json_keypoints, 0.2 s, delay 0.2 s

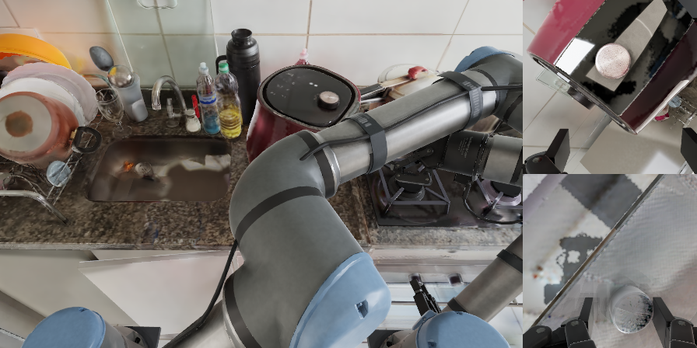R 250 -450 -178, 98 21 3, -16 65 75, 50. L 355 -235 312, 54 80 -26, -73 29 -62, 88. Camera -110 -5 751, 64 1 -77, 1 -100 -1
{"right": {"points": [132.4, -474.3, -181.4, 255.3, -472.3, -204.2, 244.3, -427.0, -151.8]}, "left": {"points": [290.1, -331.0, 343.0, 315.7, -219.2, 278.6, 394.3, -250.8, 345.0]}}

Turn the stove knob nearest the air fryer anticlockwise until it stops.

{"right": {"points": [134.0, -482.3, -168.3, 258.4, -491.2, -159.3, 244.3, -423.4, -172.3]}, "left": {"points": [289.9, -330.7, 343.2, 315.6, -219.1, 278.8, 394.0, -250.5, 345.1]}}
